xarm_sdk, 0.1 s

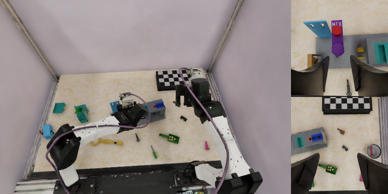R 323 -276 291, 80 -1 -60, -1 -100 0, 90. L 347 32 137, 83 16 -54, 18 -98 -2, 52. Camera -131 -43 983, 56 -3 -83, -6 -100 0
right.set_servo_cartesian([323.2, -275.9, 291.4, -179.8, -53.3, -0.8])
right.set_gripper_position(850)
left.set_servo_cartesian([347.3, 31.8, 136.9, -177.9, -57.6, 8.4])
left.set_gripper_position(489)

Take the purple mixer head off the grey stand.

right.set_servo_cartesian([323.3, -275.9, 291.5, -179.7, -53.4, -0.8])
left.set_servo_cartesian([351.9, 35.1, 149.2, -179.4, -59.9, 12.2])
